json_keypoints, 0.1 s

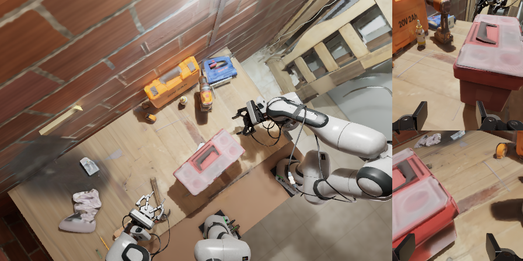R 415 -153 175, 21 80 -57, 86 -42 -27, 90. L 372 388 223, 26 -80 -54, -95 -32 2, 66. Camera 449 85 1373, 6 -5 -100, -61 -79 0
{"right": {"points": [390.2, -248.1, 243.1, 368.0, -129.4, 190.0, 462.7, -175.8, 159.9]}, "left": {"points": [340.4, 483.7, 287.6, 331.2, 373.7, 223.9, 412.3, 401.5, 221.8]}}

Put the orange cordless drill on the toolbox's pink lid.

{"right": {"points": [410.6, -238.1, 311.6, 414.3, -122.5, 248.1, 486.7, -196.5, 212.2]}, "left": {"points": [342.1, 504.8, 326.3, 336.0, 398.3, 256.7, 414.7, 431.7, 251.3]}}
